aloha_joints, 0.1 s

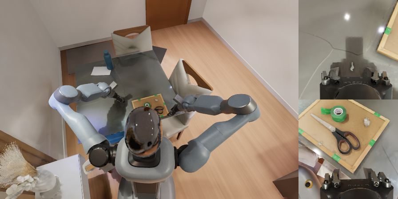R joints 71 44 -128 114 93 -20 -8, 440 -167 58, 23 36 -91, 84 -54 0, 56. L joints 122 49 -55 -87 -100 21 17, 574 248 19, 30 -29 -91, -69 -72 0, 68. Camera -192 -31 1198, 55 3 -83, 4 -100 0
[2.126, 0.851, -0.964, -1.515, -1.740, 0.368, 0.297, 0.66, 1.234, 0.774, -2.239, 1.987, 1.628, -0.352, -0.148, 0.54]

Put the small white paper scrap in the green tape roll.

[2.146, 0.859, -0.969, -1.503, -1.743, 0.360, 0.293, 0.54, 1.234, 0.774, -2.239, 1.987, 1.628, -0.352, -0.148, 0.54]
